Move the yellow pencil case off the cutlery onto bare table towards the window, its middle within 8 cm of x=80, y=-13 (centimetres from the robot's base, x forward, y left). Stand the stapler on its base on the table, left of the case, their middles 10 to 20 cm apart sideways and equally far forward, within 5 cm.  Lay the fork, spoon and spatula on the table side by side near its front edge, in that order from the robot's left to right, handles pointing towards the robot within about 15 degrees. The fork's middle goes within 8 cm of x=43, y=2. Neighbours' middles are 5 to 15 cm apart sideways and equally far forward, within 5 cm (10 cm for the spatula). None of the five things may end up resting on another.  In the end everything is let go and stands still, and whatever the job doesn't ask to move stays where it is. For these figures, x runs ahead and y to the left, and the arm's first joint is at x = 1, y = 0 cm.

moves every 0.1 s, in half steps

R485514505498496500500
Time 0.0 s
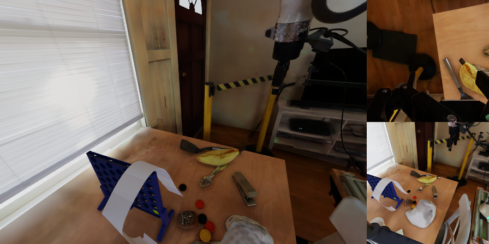C528 R590542383513597519441523423087e665459289

R470530513496492501500
R434562527495484503489
R402590540491478504489
R380612549487474505484
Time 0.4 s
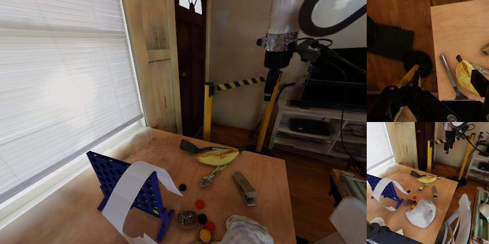C528 R582550385511598518446521418076e659458294

R367622557485472505493
R361624565485470505486
R359622569485470505492
R358620570487470505486
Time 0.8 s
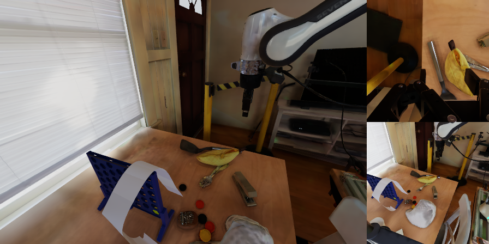C528 R564569392506599512458513410060e641461307

R356620570487468505492
R356620570487468507486
R353620569487468507492
R353620569487470507487
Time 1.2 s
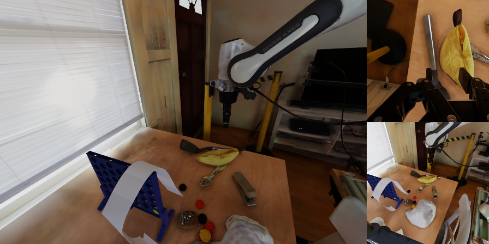C528 R547587399504600506473507404044e623470321

R353618569487470507493
R374598562490476508491
R397578555491480508500
R433544541493488506500
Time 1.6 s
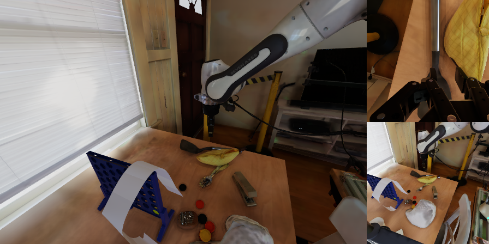C528 R531603405502600502484503401034e610484331

R457516530495492505500
R475496518495496505500
R483488508495498503500
R490488502495498503500
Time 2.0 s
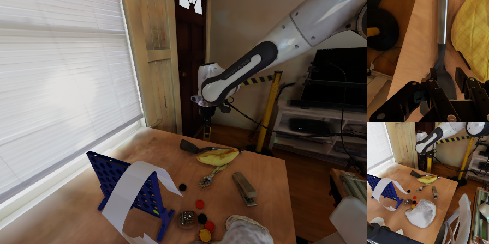C528 R528604408501600503486503401034e607488334

R492490500495498503500
R494496501
hold
hold
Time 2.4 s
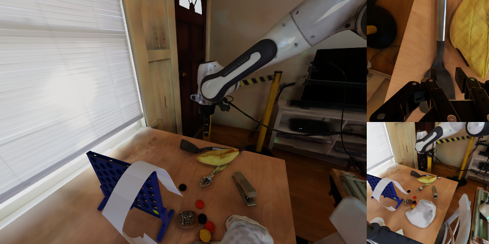C528 R527603408499600500487500401034e607488334

hold
hold
hold
hold
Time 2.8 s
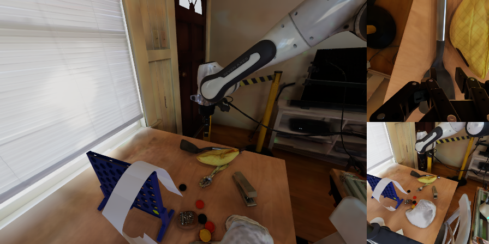C528 R527604408499600500487500401034e607489335

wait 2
R500510500
R502520498
R501550496
R499578494
R497594497
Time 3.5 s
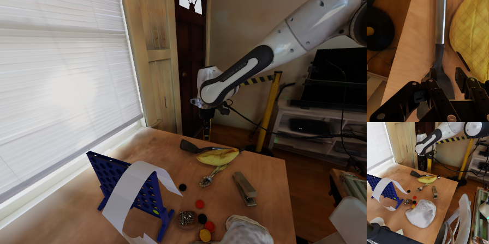C528 R527610407501600499487499401034e606491336

R495602497
R496594499
R494584501
R495564503
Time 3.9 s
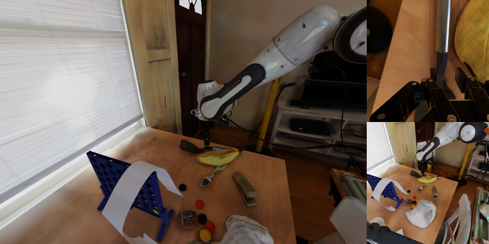C528 R528624406501600499487499401034e603497338

R493548506
R491532508
R490520508
R490510508
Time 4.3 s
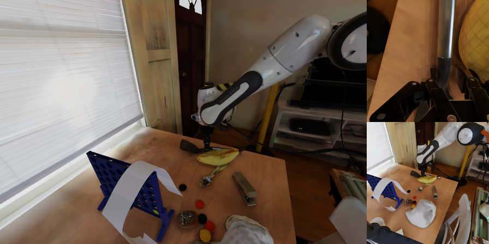C528 R528629406501600499487499401034e601500339

R490506508
R491504506
R491502506
R493504506
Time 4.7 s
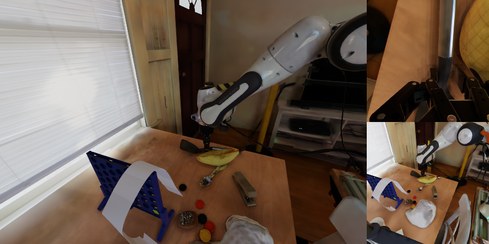C528 R527629406501600499487499401034e601500340

R493504506
R495504503
hold
hold
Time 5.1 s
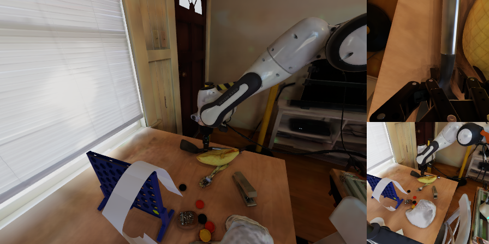C528 R526630407499600500487500401034e601501340

hold
hold
R503498497
R503498497
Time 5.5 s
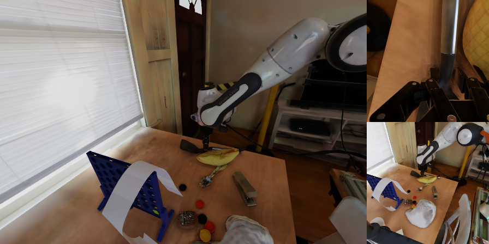C528 R526630407499600500487500401034e601501340

R503498497
R503498497
R503498497
R503498497
R504498499500500498466
R502498500500500500466
R502496500500500500470
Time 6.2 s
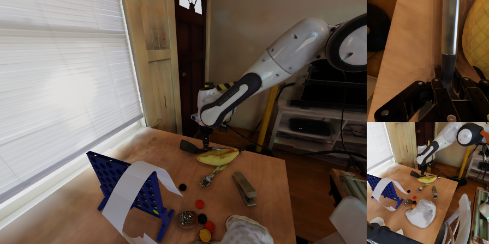C528 R526630407499600500486500401020e601501340

R502496500500500500480
R502496500500500500481
R502498500500500500481
R502496500500500500481
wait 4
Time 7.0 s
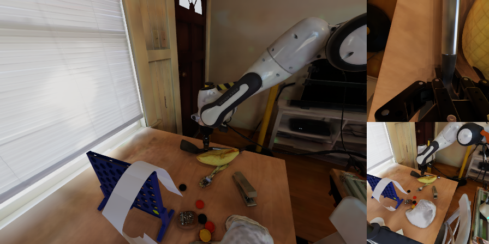C528 R527630407499600500486500401020e601500340

R500484500
R500472500
R500442498
R502416498
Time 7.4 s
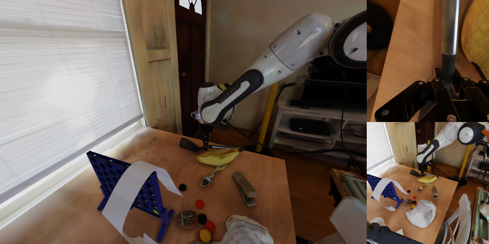C528 R526626408498600501486501401020e602498339

R505416495
R509424492
R510454490497500495490
R510480490497500495490
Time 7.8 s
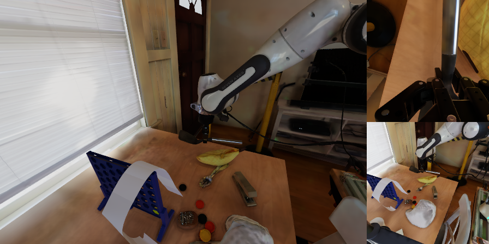C528 R525615408497600502486501401020e605493337

R510498492497500495490
R509506494497500495490
R507504494
R505502497
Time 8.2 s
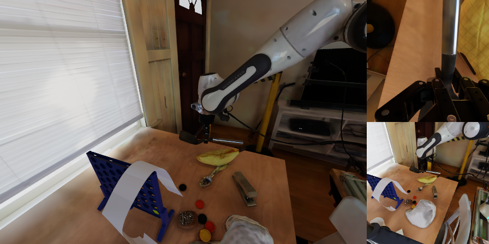C528 R526615407498600501486500401020e605492336

hold
hold
R498498502
R497498505
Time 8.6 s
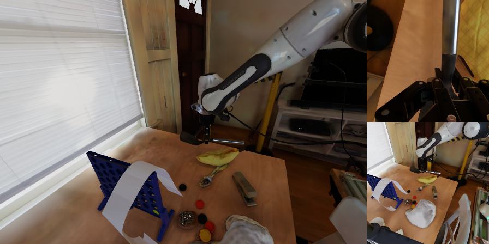C528 R527615406499600500486499401020e605492336

R495498505
R495500505
R497502505
R499504504
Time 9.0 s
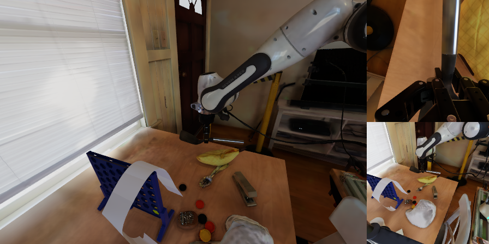C528 R527614407499600500486500401020e605492336

R498504502
R498504502
R498504502
R516504501500504500490
R535504499500508500490
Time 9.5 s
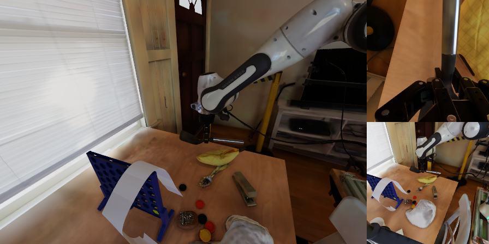C528 R527614407500600500485500401020e605492336

R579502495500518500490
R621500490502526500490
R659494486502532502490
R677484478503536503490
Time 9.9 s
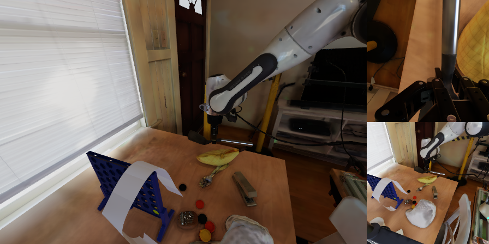C528 R541617408502600500474500403020e609488336

R671488469503536505490
R658494464501536506490
R617520462502526508490
R579544467502516508490
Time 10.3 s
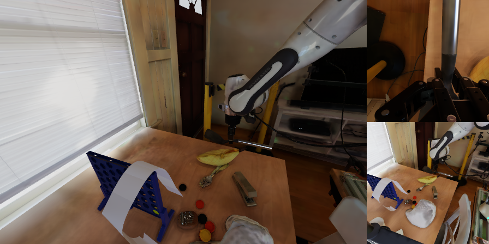C528 R562619407503600500460501408020e617481334

R543552472502510508490
R522550479502506508490
R508542488502506508490
R503536495502504508490
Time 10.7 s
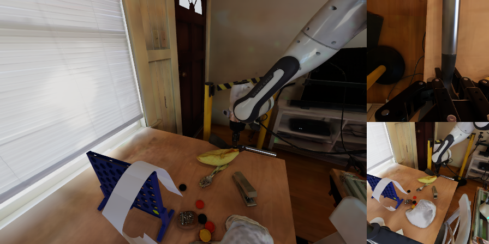C528 R566626404503600500458501409020e617482335

R502526498502504508490
R500520498502504508490
R500510498502502508490
R498506500502502508490
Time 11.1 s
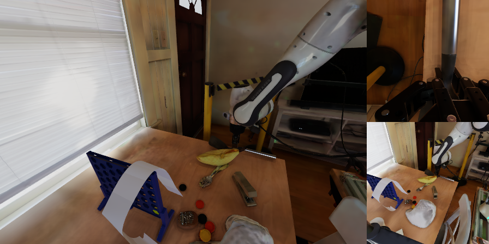C528 R566629404503600500458501409020e616483336

R500502500502502508490
R500502500501502506490
R500502500501502506515
R500502500501502506515
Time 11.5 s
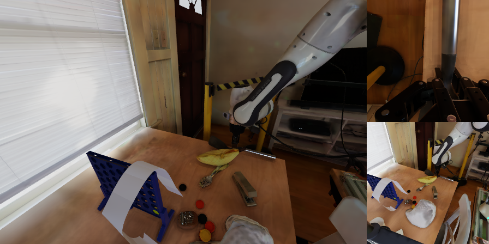C528 R566629404502600500457501410024e616483336

R502502500501502506515
R504502499501500504507
R505502497
R503500495
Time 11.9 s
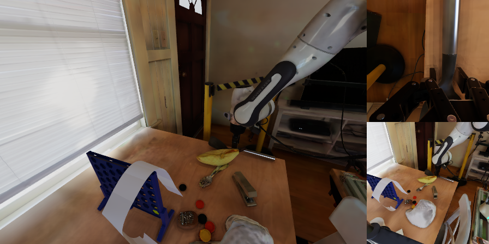C528 R566629404500600500457500410035e616483336

R501498496
R499496496
R500496498
R500496500
R500496500
R500496500
R500496500
R500496500
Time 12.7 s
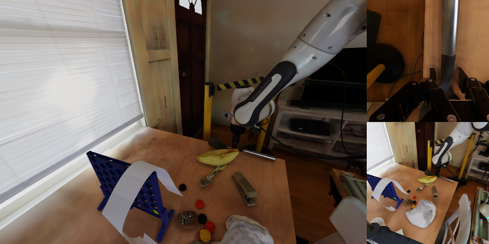C528 R566629404500600500457500410035e616483336

hold
hold
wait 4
R502478498
R502456500
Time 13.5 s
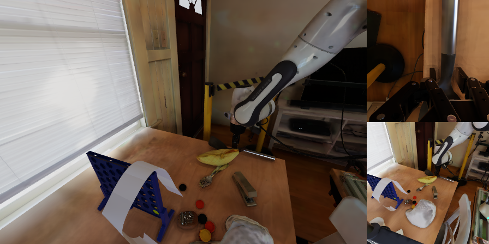C528 R566628404499600501457500410035e617482336

R497406497
R494364491
R453360471501480506515
R414372453503460514515
